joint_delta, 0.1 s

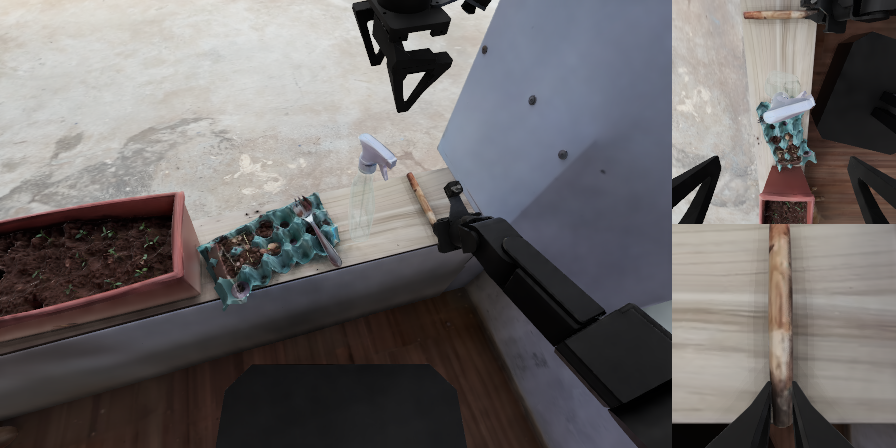R joints -12 27 32 -78 -31 -6 42, 562 -226 19, 55 15 -82, 27 -96 0, 15. L joints 106 -4 -114 76 109 -9 -72, 581 -50 384, 0 -1 -100, -96 -26 0, 99. Torso joints 140. Base. Camera 218 25 624, 51 -1 -86, 0 -100 1

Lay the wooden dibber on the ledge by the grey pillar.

R500500500500500500500485 B500500500
